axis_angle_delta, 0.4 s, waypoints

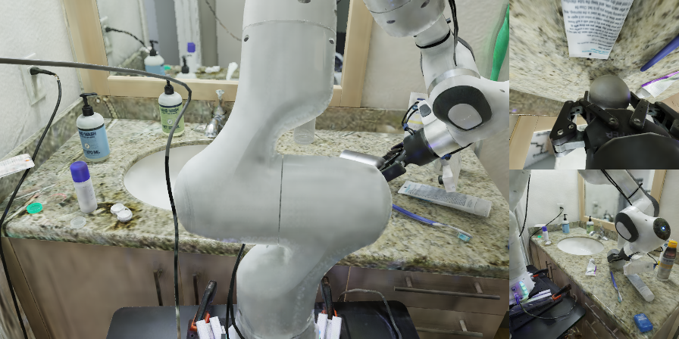R 433 -266 40, 35 61 -71, -86 51 2, 89. Camera -402 46 577, 85 -3 -53, -3 -100 0

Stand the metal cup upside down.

position: 0.4 -0.1 -0.2; rotation: 0.08 -0.90 0.42 0.8
